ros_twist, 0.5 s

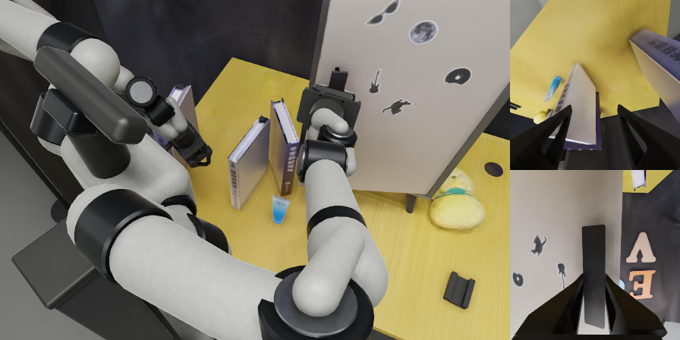R 397 -109 525, 86 37 -34, -39 92 1, 29. L 240 157 237, 33 -7 -94, 20 98 -1, 72. Camera -106 -365 1064, 41 38 -83, 69 -73 1

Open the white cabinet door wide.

right_twist: {linear: {x: -0.040, y: -0.047, z: 0.000}, angular: {x: 0.00, y: 0.00, z: 0.00}}
right_gripper: {position: 0.023}
left_twist: {linear: {x: -0.024, y: -0.031, z: -0.024}, angular: {x: -0.02, y: -0.18, z: -0.07}}
left_gripper: {position: 0.072}
